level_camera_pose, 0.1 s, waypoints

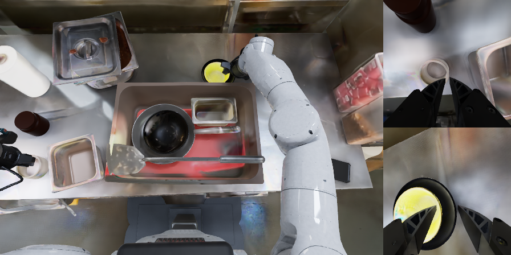R 187 807 508, -14 94 32, 96 21 -18, 48. L -552 756 117, 0 100 -1, 100 0 -4, 19. Camera 857, 2 95 32, 100 -2 0
R547702377486594532596521482048 L362689279500600499600500496019

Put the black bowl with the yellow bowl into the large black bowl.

R547702377487594531596520482003 L362689279500600499600500496020
